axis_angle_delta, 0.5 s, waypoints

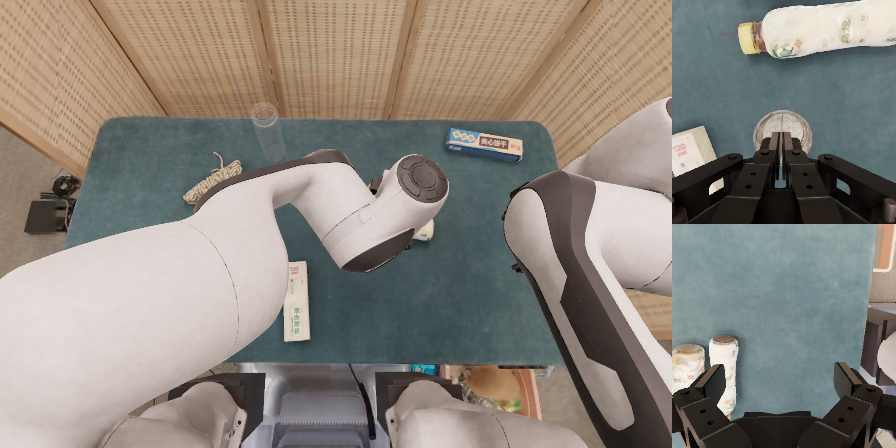R 315 -353 313, -2 1 -100, -100 -1 2, 85. L 350 -125 180, 4 6 -100, -23 -97 -7, 2. Camera 139 -32 877, 35 -2 -94, -1 -100 2

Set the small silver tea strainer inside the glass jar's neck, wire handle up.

right position: 0.0 0.0 0.0; rotation: 0.60 0.78 0.19 0.1
left position: 15.5 12.1 6.5; rotation: 0.95 0.29 -0.11 2.8; gripper: 0.0
